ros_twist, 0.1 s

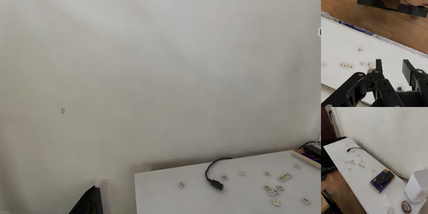R 271 43 379, -8 -17 -98, -20 97 -15, 37. Camera 129 547 494, 89 -34 -29, -36 -93 0

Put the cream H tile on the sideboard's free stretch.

twist: {linear: {x: 0.033, y: -0.029, z: -0.077}, angular: {x: 0.04, y: -0.02, z: 0.07}}
gripper: {position: 0.037}
